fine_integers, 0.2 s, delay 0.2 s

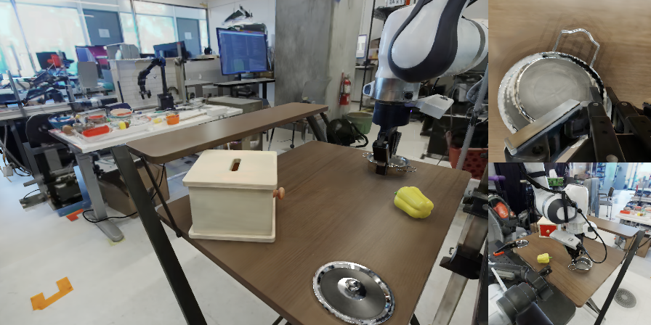R 542 -82 21, -1 0 -100, -9 100 0, 9. Camera 342 559 287, 69 -62 -37, -68 -73 -4
54215,-8222,2094,1443,-31326,16,939

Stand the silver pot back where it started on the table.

54415,-8318,2171,1316,-31390,-30,0
